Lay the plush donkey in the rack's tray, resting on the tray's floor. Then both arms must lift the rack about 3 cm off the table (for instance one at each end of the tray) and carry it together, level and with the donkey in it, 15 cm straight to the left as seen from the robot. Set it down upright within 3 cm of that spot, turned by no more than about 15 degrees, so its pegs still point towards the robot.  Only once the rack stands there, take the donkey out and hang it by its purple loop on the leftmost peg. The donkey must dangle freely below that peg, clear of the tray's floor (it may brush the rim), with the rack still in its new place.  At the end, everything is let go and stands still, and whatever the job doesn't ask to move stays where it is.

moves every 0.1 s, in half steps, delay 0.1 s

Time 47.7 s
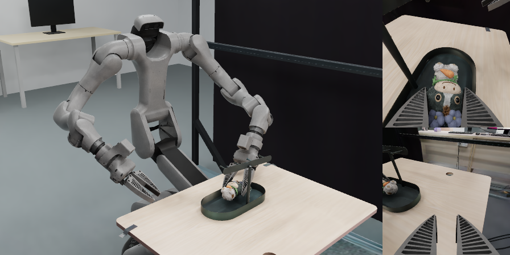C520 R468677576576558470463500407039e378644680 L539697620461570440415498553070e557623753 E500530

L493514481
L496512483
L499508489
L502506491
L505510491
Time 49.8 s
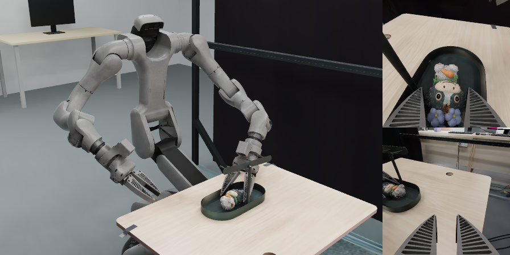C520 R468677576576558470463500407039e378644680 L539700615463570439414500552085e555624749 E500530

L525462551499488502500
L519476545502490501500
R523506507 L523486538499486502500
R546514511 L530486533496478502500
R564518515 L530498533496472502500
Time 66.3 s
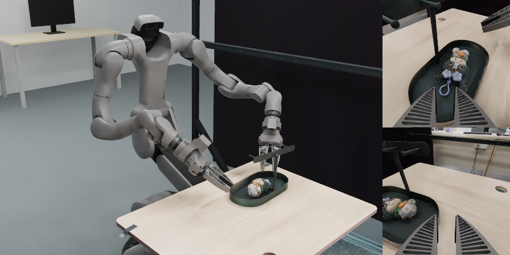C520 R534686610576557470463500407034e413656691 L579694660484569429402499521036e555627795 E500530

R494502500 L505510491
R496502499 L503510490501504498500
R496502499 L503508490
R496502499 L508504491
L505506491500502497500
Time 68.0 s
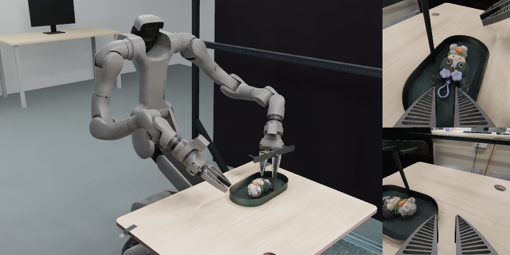C520 R533686610576557470463500407034e412656691 L579698657480571432404499527036e557626789 E500530

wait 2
L499508492
L499514483
L496510483
L499508486
L500510487
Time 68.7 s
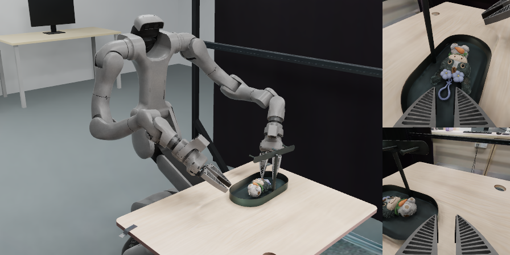C520 R533686610576557470463500407034e412656691 L579700656480571432404499527036e557626787 E500530

L499510486
L499506489
L500506494
L500510497
L500512497
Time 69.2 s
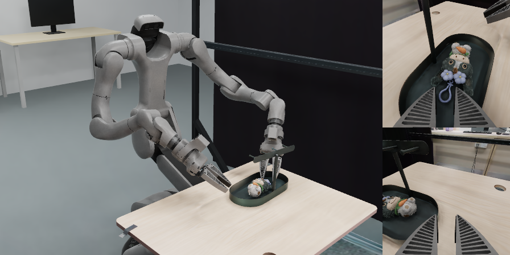C520 R533686610576557470463500407034e412656691 L579702654480571432404499527036e557627785 E500530

L497512497
L498508499
L498506499
L498506499
L498504499
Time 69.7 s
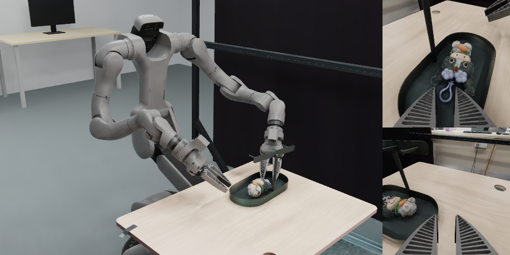C520 R533686610576557470463500407034e412656691 L579703654481571432404499527036e557627785 E500530

hold
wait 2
L498502499500500500495
L498502499500500500495
L497502500500500500495
L496502502499500502495
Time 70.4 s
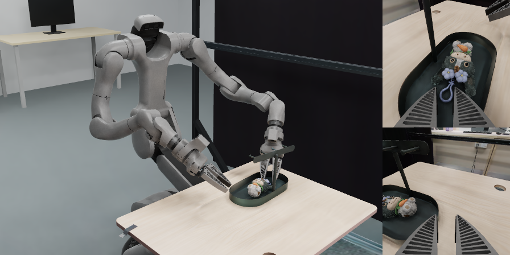C520 R533686610576557470463500407034e412656691 L579703653481571432404499527031e557627785 E500530

L497502500499500502495
L499502502500500500495
L499500502502500501495
L499500502502500501495
L499500502500500500495
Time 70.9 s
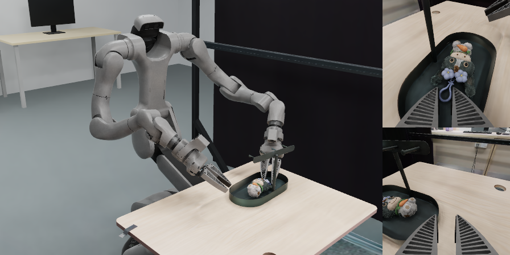C520 R533686610576557470463500407034e412656691 L579703653481571432404500527025e557628785 E500530

L499502502500500500495
L500502503500500500495
L502482501502508488509
L500462503502516476500
L504456501500520469500
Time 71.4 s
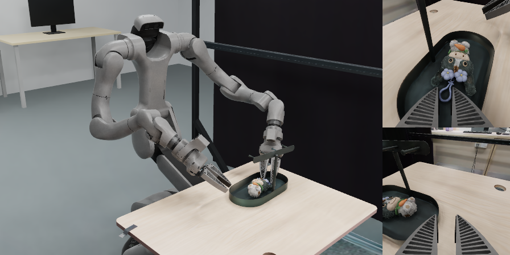C520 R533686610576557470463500407034e412656691 L578702654482572433405504530024e558626786 E500530

L506464502502520467500
L504466501502522467500
L504462501502524467500
L504464501502524467500
L504464501500522466500
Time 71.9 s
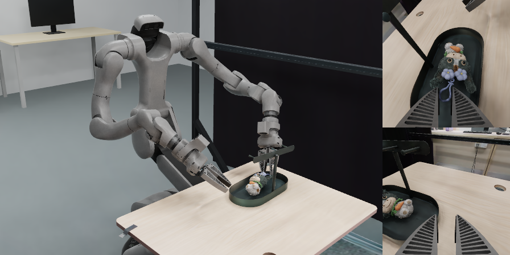C520 R533686610576557470463500407034e412656691 L578695655490578438416527547024e561620788 E500530

L504464501500522466500
L504464501502524467500
L504462501502524467500
L504462501500522466500
L502464501502522467500
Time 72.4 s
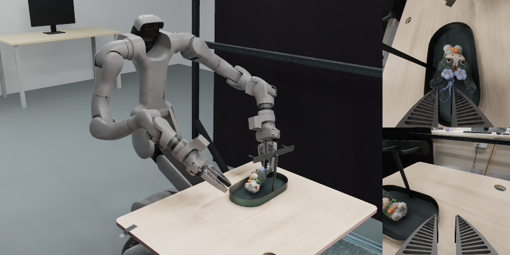C520 R533686610576557470463500407034e412656691 L579688656501580441437547562024e564614790 E500530

L502466501502524467500
L503464500502524467500
L502466501502524467500
L502464501502522467500
L502466501502522467500
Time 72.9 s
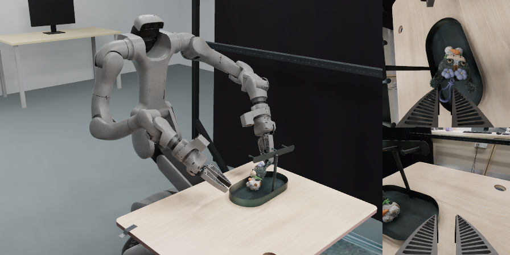C520 R533686610576557470463500407034e412656691 L579681657512580441466559573024e567607792 E500530

L503466500502524467500e510464506
L504468501502524467500e509462508
L511464499500522466500
L507470498502522467500
L504478498502524467500
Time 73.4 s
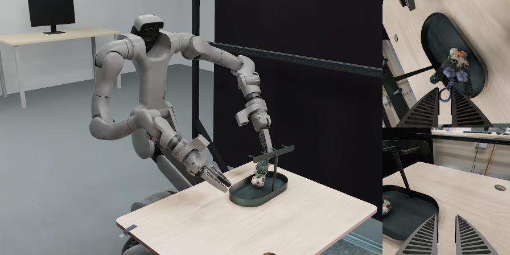C520 R533686610576557470463500407034e412656691 L580675659523577440497562578024e568601794 E500530

L504480498502524467500
L504482498502524467500
L503482497502524467500
L504484498503524469500
L504484498503524469500
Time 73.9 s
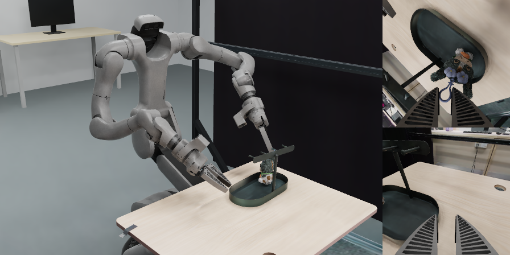C520 R533686610576557470463500407034e412656691 L582671659532570436530556577024e569597796 E500530

L505484497502522467500
L504486498502522467500e494498516
L500488500503524469500
L497496503505524470500
L502494501505524470500
